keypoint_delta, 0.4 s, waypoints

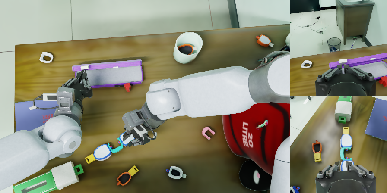R -59 1187 198, -39 89 -22, -50 0 87, 19. L -194 1140 418, 8 59 81, 100 -1 -9, 6. Camera 1229, 0 96 28, 100 0 0

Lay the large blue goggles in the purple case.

R500500501499501505504501498 L498483544495513491504513490
